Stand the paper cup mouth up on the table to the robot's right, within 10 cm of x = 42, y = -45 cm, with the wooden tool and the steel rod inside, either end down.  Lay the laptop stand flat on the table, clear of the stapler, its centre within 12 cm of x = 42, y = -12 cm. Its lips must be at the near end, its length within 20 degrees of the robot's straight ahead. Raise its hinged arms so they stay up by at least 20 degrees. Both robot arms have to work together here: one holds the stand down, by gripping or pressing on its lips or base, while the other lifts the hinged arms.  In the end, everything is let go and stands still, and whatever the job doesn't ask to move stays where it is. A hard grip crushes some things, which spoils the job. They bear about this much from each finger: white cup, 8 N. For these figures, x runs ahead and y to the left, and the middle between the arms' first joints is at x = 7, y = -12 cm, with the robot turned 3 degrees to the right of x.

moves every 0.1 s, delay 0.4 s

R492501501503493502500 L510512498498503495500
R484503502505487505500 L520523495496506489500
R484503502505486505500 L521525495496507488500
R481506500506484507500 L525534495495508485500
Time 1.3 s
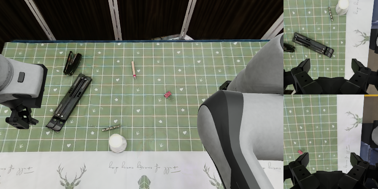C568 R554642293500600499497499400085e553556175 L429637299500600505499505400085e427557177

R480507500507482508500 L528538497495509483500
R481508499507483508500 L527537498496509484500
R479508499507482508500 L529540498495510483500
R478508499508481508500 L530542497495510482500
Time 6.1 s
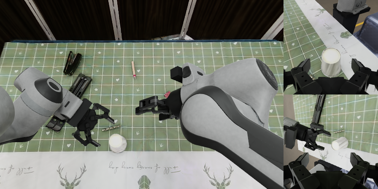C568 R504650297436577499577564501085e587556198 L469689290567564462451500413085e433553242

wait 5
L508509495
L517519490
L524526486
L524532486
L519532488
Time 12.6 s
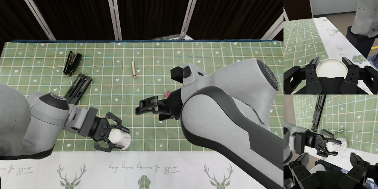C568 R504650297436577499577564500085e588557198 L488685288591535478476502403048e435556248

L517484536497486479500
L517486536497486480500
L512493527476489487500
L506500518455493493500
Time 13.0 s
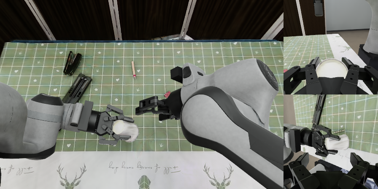C568 R504650297436577499577564501085e588557198 L493675296598515491491501400048e435557251

L503503513438496496500
L501503512430497497500
L501502511427497498500
L501503510425497498500
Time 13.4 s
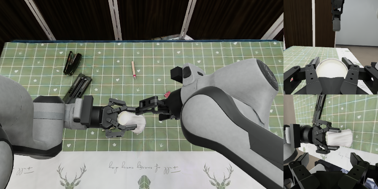C568 R504650297436577499577564500085e588557198 L496672301600503500500474403048e435559255

L502503509424498498500
L502503509424498498500
L502504509424498498500
L502504509424498498500
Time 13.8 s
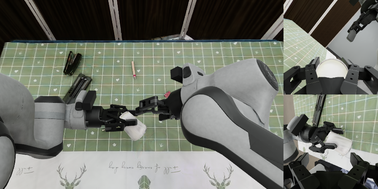C568 R504650297436577499577564500085e588557198 L496672302600502500502416446048e435560256

L501504509424498499500
L501504509424498499500
L501505509424498499500
L501505509424498499500
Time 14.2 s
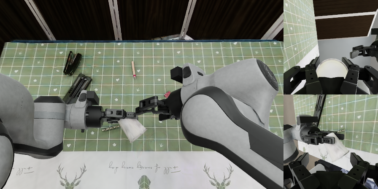C568 R504650297436577499577564500085e588557198 L496672302600502500502401512048e435560256

L502505508423499499500
L502505508423499499500
L502505508446499499500
L501506508468499499500
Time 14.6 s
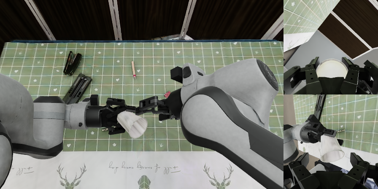C568 R504650297436577499577564500085e588557198 L496671302600501500501446584048e434560256

L501506508485499499500
L501506508493499499500
L501506508497499499500
L501506508
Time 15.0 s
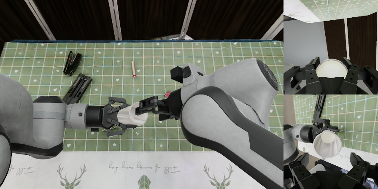C568 R504650297436577499577564501085e588557198 L496671302600501500500496600048e434560256

L501506508
L501504506
L501502504
L501499502
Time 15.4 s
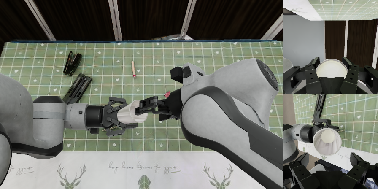C568 R504650297436577499577564501085e588557198 L496672302600501500500500600048e434561257

L500498500
L500497499
L500498499
L500498499
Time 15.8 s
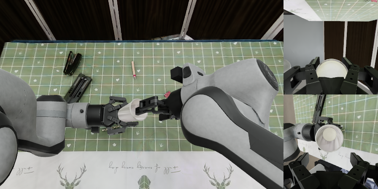C568 R504650297436577499577564501085e588557198 L496674304600500501499501600048e434562259

L499498499
L499498499
L499499499
L499499499
L500499499
R492509500 L500499499
R483518500 L500499499
R476526500 L500499499
R472532503 L500499499
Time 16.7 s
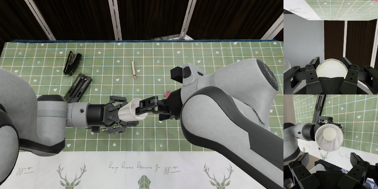C568 R504650297436577499577564501085e588556198 L496673304600500501499500600048e434562259

R475534509 L500499499
R480533514 L500499499
R487526516 L500499499
R491521520503500500500 L500499498
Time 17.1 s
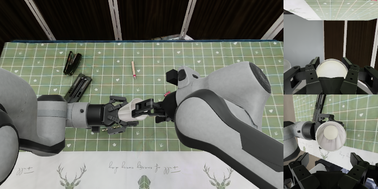C568 R499654295436577498577564500085e586556202 L496673304600500501499500600048e434562259

R493515523504500500500
R494512524504501500500
R495511523504501499500
R496511520504500499500
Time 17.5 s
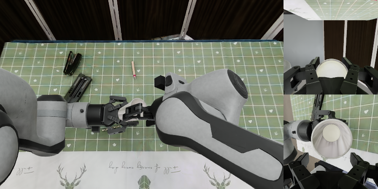C568 R493661295436577496577564499085e583554210 L496673304600500501499500600048e434562259

R497511519504500499500
R497511519504500499500
R497511519504500499500
R497510518504500499500
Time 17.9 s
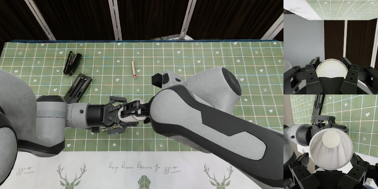C568 R492662299435576497576565499085e580553214 L496673304600500501499500600048e434562259

R499509516503500499500
R500508514503501499500
R500506512503501499500
R500506511504500499500
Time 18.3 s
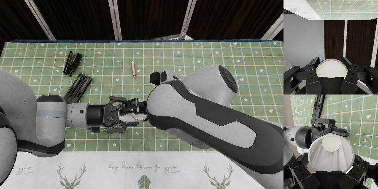C568 R490664301435576497576565499085e577552217 L496673304600500501499500600048e434562259

R500505510504500499500
R500505509503500499500
R500504506
R500503504
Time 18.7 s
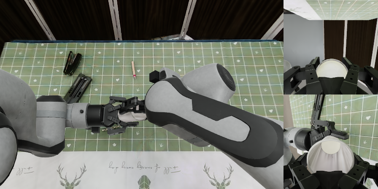C568 R490664302435576497576565499085e575552218 L496673304600500501499500600048e434562259

R500501502
hold
hold
hold
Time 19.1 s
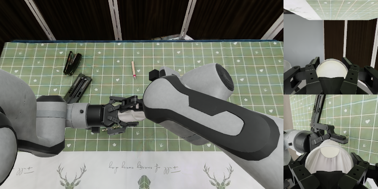C568 R490666304436577499577564500085e574551220 L496673304600500501499500600048e434562259

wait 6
R500499499500500501482
R500499499500500501482
R500499499500500501486
R500499498500500500495
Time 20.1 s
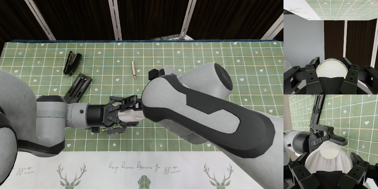C568 R490666304436577499577564501083e573551220 L496673304600500501499500600048e434562259

R500500498
R501501498
R501501498
R501501498
